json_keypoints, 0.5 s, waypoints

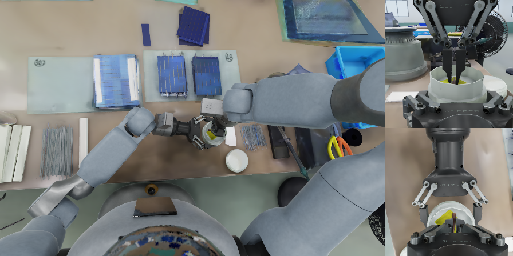R 340 -221 85, 0 0 -100, 99 -15 0, 5. L 332 -250 52, -10 -97 -23, -99 10 0, 90. Camera 137 11 934, 24 -18 -96, -4 -98 17
{"right": {"points": [340.0, -221.0, 204.6, 327.5, -219.5, 84.6, 352.4, -223.2, 84.6]}, "left": {"points": [343.7, -134.3, 79.6, 276.7, -244.7, 51.9, 386.5, -256.2, 52.1]}}

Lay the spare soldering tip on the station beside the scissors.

{"right": {"points": [337.9, -227.3, 236.1, 328.1, -226.0, 116.1, 347.8, -229.0, 116.1]}, "left": {"points": [343.4, -135.0, 80.6, 282.8, -246.2, 53.5, 379.9, -256.4, 53.9]}}
